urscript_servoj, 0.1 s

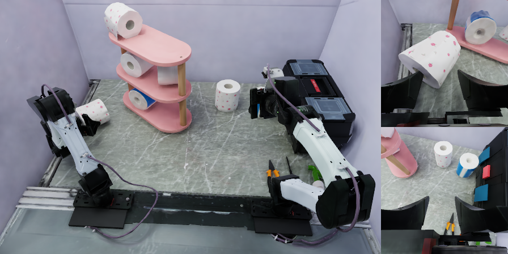R joints 16 43 46 -30 1 0, 265 -226 241, 87 25 -42, 28 -96 0, 64. L joints 47 113 27 71 63 3, 346 457 60, 96 -27 -9, -26 -95 15, 84. Camera -520 -30 884, 72 4 -69, 6 -100 0
servoj([0.2790, 0.7472, 0.8004, -0.5156, 0.0090, -0.0084]) # right
rq_move(67) # right
servoj([0.8243, 1.9802, 0.4777, 1.2450, 1.0995, 0.0515]) # left
rq_move(9) # left

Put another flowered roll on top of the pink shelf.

servoj([0.8135, 1.9776, 0.4817, 1.2451, 1.1039, 0.0526]) # left
rq_move(6) # left
